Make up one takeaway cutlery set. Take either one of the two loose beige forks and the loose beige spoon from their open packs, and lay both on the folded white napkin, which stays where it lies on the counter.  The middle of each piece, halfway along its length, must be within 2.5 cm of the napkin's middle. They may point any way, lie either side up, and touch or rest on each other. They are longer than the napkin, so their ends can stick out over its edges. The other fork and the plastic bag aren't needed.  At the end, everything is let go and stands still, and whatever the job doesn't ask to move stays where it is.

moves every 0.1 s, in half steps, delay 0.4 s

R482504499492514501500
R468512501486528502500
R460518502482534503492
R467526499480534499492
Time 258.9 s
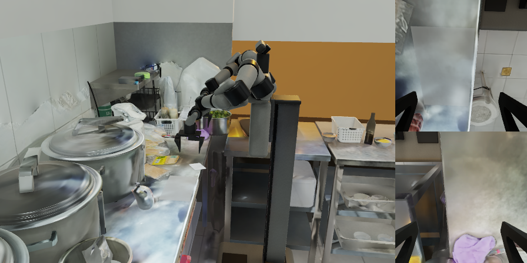C520 R504667734499600501401499515089e565580781 L491667643499600499599501488089e538580582

R465526499482536503492e484530500
R465524499482536505500e486528498
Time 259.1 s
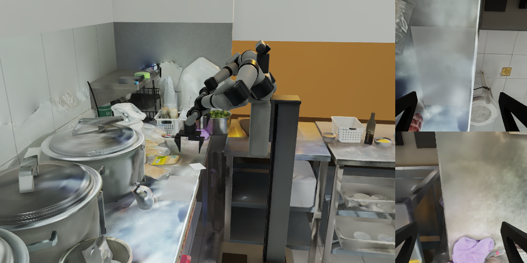C520 R500665733496600497402497520089e564581781 L491667643499600499599501488089e538580582

R464520499482534505494
R456518502485534506500
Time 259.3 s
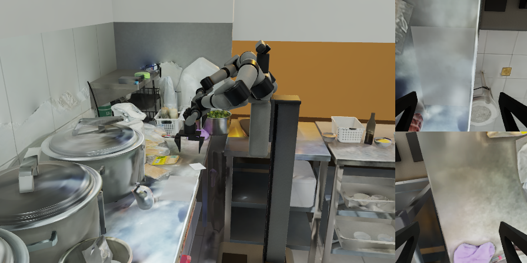C520 R495666733494599491405497531083e563585781 L491667643499600499599501488089e538580582

R466528501484536504494
R467528497485536506500
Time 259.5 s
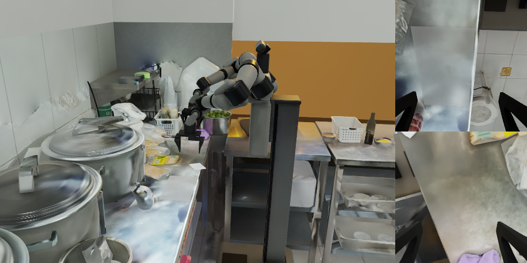C520 R490668732490598484410498543078e561588781 L491667643499600499599501488089e538580582

R467526499487536508493
R467526499487536506495
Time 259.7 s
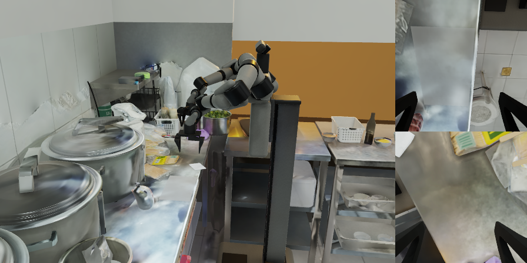C520 R484668732484597480416497554075e560591781 L491667643499600499599501488089e538580582

R467528499489536506494
R465526499491536507500
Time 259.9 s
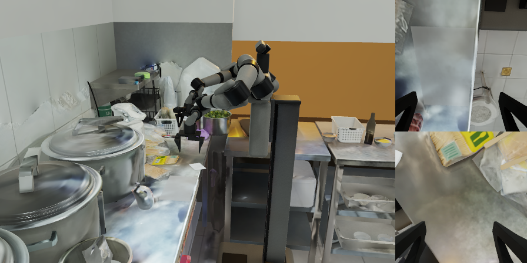C520 R479669732477595477423497564071e559597781 L491667643499600499599501488089e538580582

R467526495491536507494
R467526495491536507500
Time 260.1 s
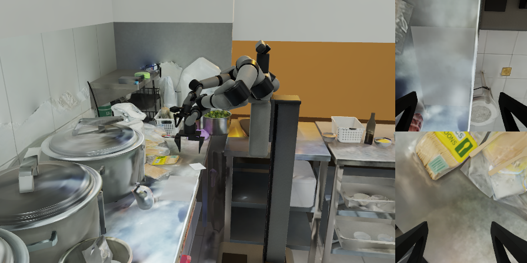C520 R474670732470592476433497574066e558602781 L491667643499600499599501488089e538580582

R467524495493536505494
R469522494495538505500
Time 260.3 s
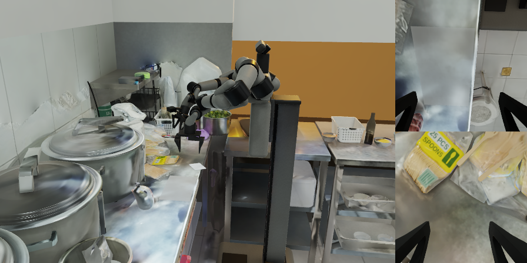C520 R469671732463590477443498582062e557608779 L491667643499600499599501488089e538580582

R469520492496538503495e502722328
R483538482490546497500e495680309
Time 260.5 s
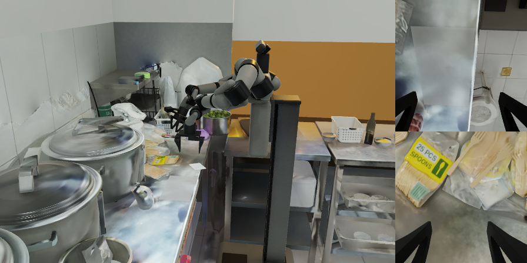C520 R466672732458588479452498588059e556612778 L491667643499600499599501488089e538580582

R490548469485544494500e483612325
R477530477492540497500
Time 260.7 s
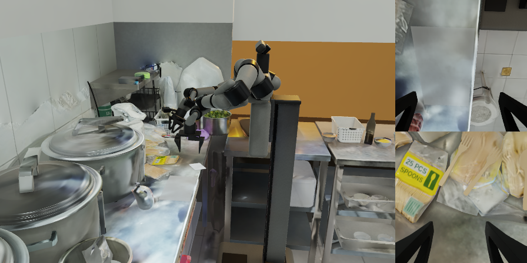C520 R460672734451586485466497594054e555623772 L491667643499600499599501488089e538580582

R470522486496536501495
R476528487496534499495
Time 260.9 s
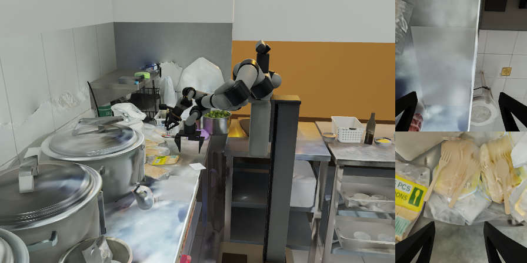C520 R455671735446584493480495598051e554641757 L491667643499600499599501488089e538580582

R491528491496522499500
R497524492498514498500
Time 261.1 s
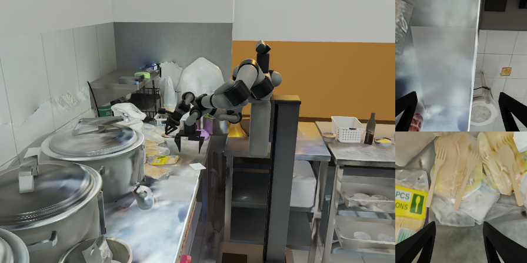C520 R454676734447585497493498600051e553651743 L491667643499600499599501488089e538580582

R502526498500510498500
R503528495499508496500
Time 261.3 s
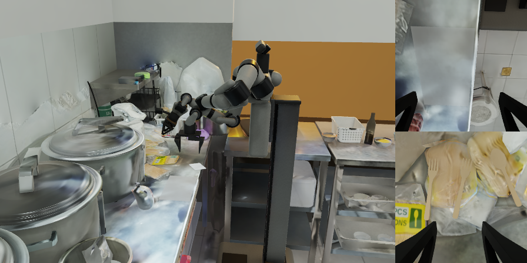C520 R450676734446584506509499600047e549653730 L491667643499600499599501488089e538580582

R504526499499508496500e503504467
R504522499500508498500e503504465
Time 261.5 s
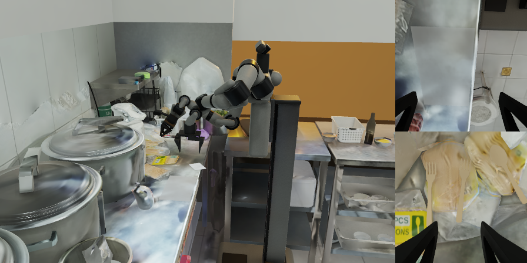C520 R448678733446584508516500599046e548654723 L491667643499600499599501488089e538580582

R503520493
R503522493498504498500
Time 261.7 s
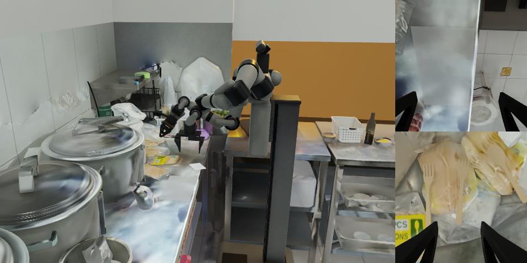C520 R448680733447584510519501598046e547654721 L491667643499600499599501488089e538580582

R502522498500506498500
R506518497
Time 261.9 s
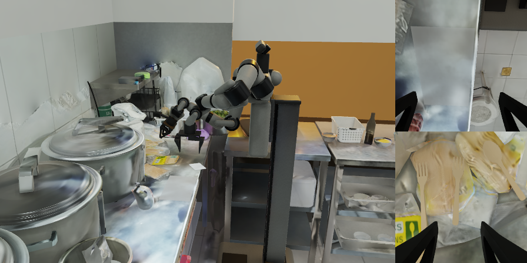C520 R448681734448584513523499597046e547654718 L491667643499600499599501488089e538580582

R506512499e503500479
R506510501e501500482
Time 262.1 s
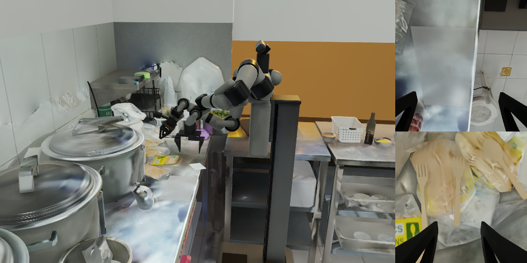C520 R448682733447584513524500597046e547654716 L491667643499600499599501488089e538580582

R507510491
R507508491
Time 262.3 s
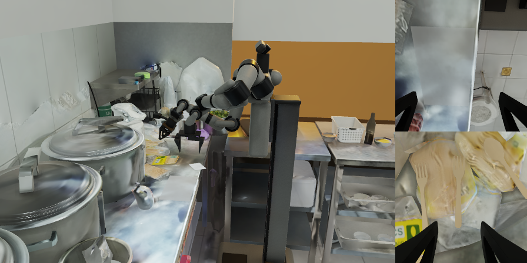C520 R447683733447584513526501597046e547654714 L491667643499600499599501488089e538580582

R505508493
R506506497
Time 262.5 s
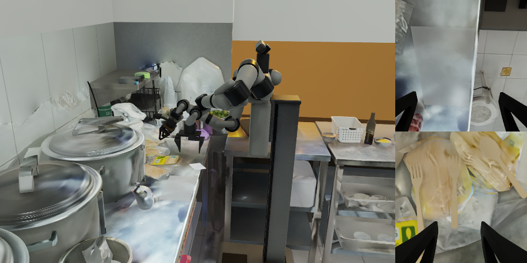C520 R447684735448584516528499596046e547654713 L491667643499600499599501488089e538580582

R504504499
hold
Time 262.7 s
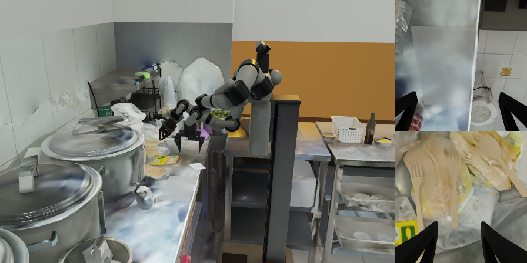C520 R448685734448584515528500596046e547654712 L491667643499600499599501488089e538580582

hold
hold
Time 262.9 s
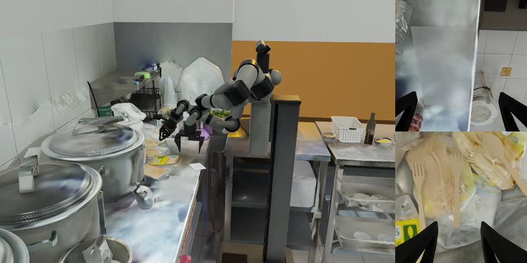C520 R448685733448584514527500596046e547654712 L491667643499600499599501488089e538580582

hold
R500518498500500500495
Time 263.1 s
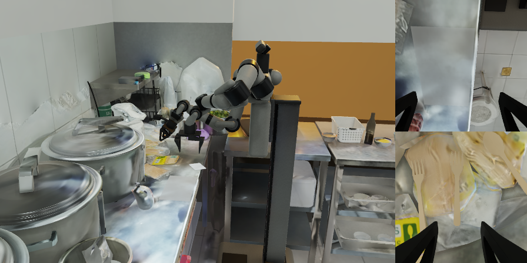C520 R448685733449585514527500596046e547654712 L491667643499600499599501488089e538580582

R499534496500500500495
R499554494500500500495
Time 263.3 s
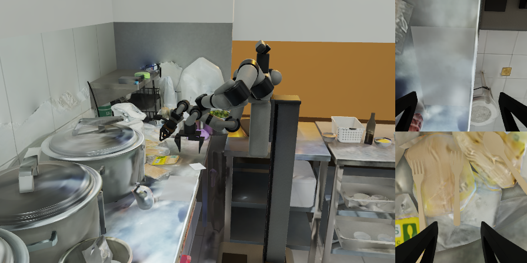C520 R448685733449585514527500596046e547654712 L491667643499600499599501488089e538580582

R501566492500498498495
R500558498500500498495e505502479
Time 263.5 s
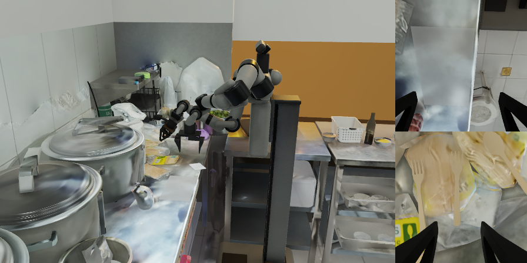C520 R448685733449585514527500596044e547654712 L491667643499600499599501488089e538580582

R496544503500500500495e501498476
R493528497498500502495
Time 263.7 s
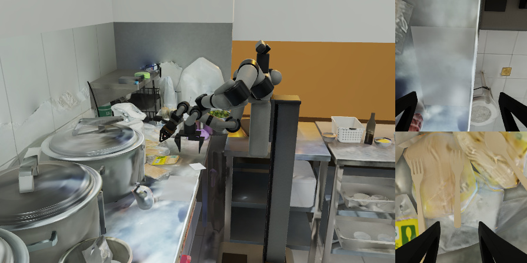C520 R448689733448584514527500596040e548655712 L491667643499600499599501488089e538580582

R495522497498500502495
R498516502500502500495
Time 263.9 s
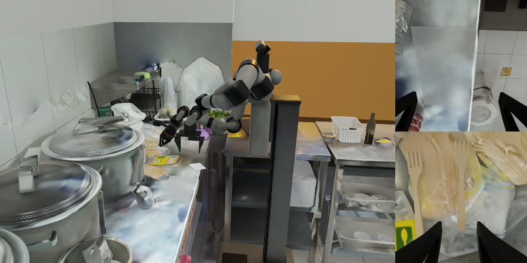C520 R448695732449585514526500597036e549655711 L491667643499600499599501488089e538580582

R500512502
R498506502500500500495
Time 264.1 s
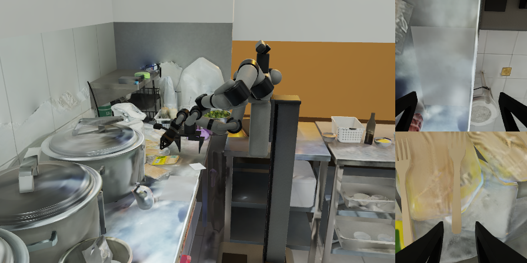C520 R448699732449585514526500597032e549655709 L491667643499600499599501488089e538580582

R499500504500500502495
R499502504500500500495e499498492
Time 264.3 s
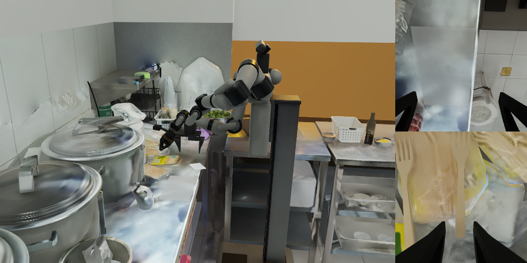C520 R447701732448584514526500597029e549655709 L491667643499600499599501488089e538580582

R498500502500500500495e499498490
R498500500500502502495
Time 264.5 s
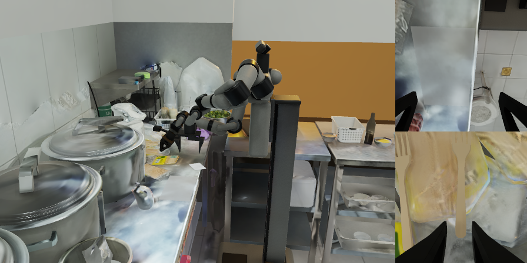C520 R447702732449585514526500597026e549655708 L491667643499600499599501488089e538580582

R498500498500500502495
R500502500500500500495
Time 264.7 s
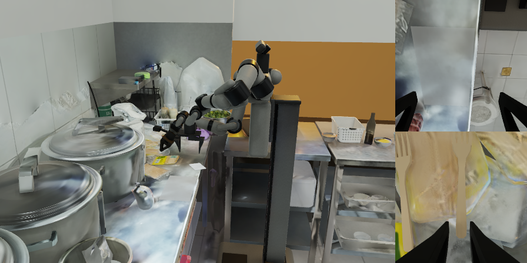C520 R447702732449585513526500597021e549655708 L491667643499600499599501488089e538580582

R500500502500500500495
R500498500500500500495
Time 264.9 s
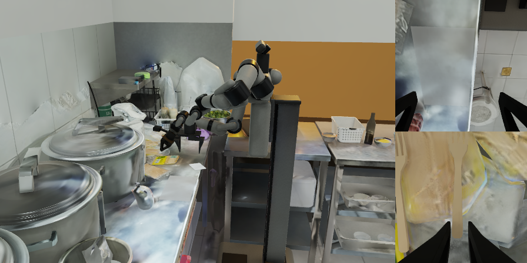C520 R447702733449585514526500597017e549655708 L491667643499600499599501488089e538580582

R500500500500500500495
R500500500500500500495
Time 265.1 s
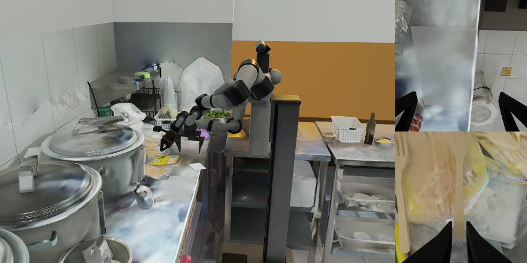C520 R447702732448585514526500597014e549655707 L491667643499600499599501488089e538580582

R500500500500500500495
R500500500500500500495
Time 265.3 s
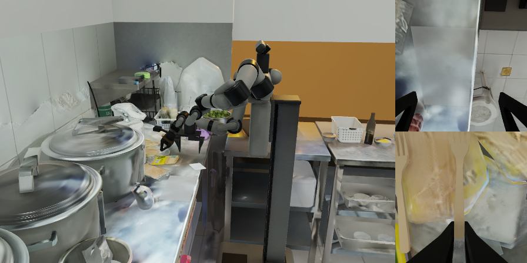C520 R447702732448585514526500597010e549655707 L491667643499600499599501488089e538580582

R502486500500500500508
R506470499
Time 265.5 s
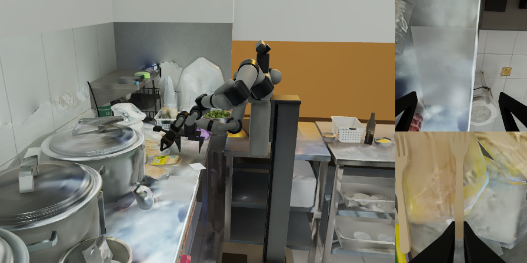C520 R447702732448585514526500597009e549655707 L491667643499600499599501488089e538580582

R508450499
R508442499
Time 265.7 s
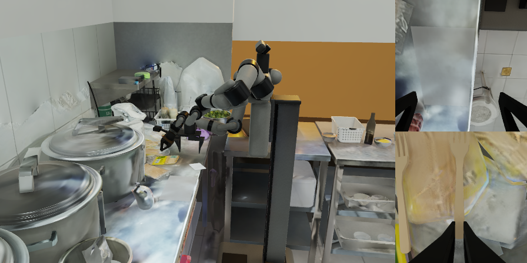C520 R447702732448585514526500597008e549655707 L491667643499600499599501488089e538580582

R508448503
R508460503
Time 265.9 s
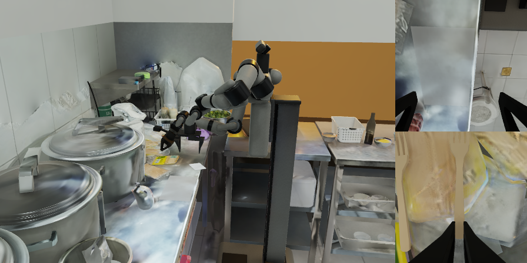C520 R448701732449585514526500596009e549655707 L491667643499600499599501488089e538580582

R502476502
R500490502
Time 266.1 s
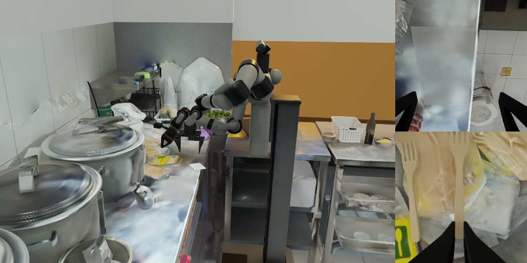C520 R449696731449585513526501596009e550655707 L491667643499600499599501488089e538580582

R501498504
hold
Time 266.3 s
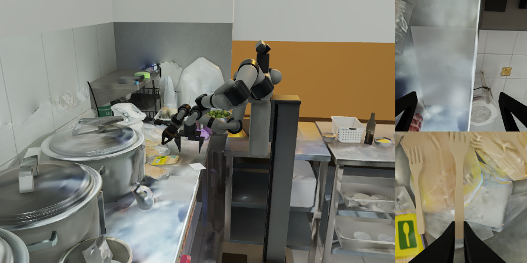C520 R450691731449585513526501596009e550655707 L491667643499600499599501488089e538580582

hold
R521498489502488500500
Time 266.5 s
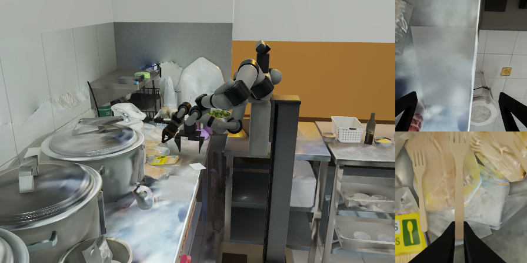C520 R450689731448585513526501596009e549655707 L491667643499600499599501488089e538580582

R539498476502478500500
R556504466500470498500
R568514464499466496500
R545510477500478498500
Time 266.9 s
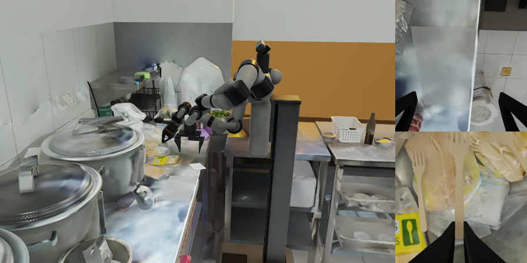C520 R450689731448585513525501597009e550656708 L491667643499600499599501488089e538580582

R543508478502478498500
R553504462500468498500
